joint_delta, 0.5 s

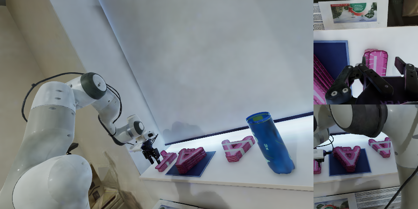R joints 30 33 9 -110 -8 143 38, 495 387 61, 0 0 -100, -8 100 0, 66. Camera 39 -464 421, 63 78 -2, 69 -57 -45

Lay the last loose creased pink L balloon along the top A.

R506530492504493527506496
